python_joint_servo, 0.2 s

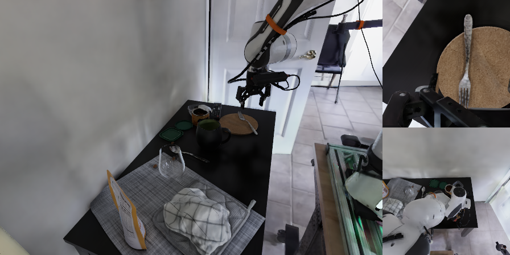R joints -28 13 -9 -138 4 150 11, 399 -302 102, 0 1 -100, 79 62 0, 88. Camera 313 567 545, 34 -77 -54, -92 -38 -3
arm.servo_j([-0.486, 0.222, -0.157, -2.400, 0.072, 2.626, 0.200])
arm.gripper.move(0.088)

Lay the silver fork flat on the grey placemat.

arm.servo_j([-0.483, 0.245, -0.157, -2.396, 0.067, 2.643, 0.208])
arm.gripper.move(0.048)
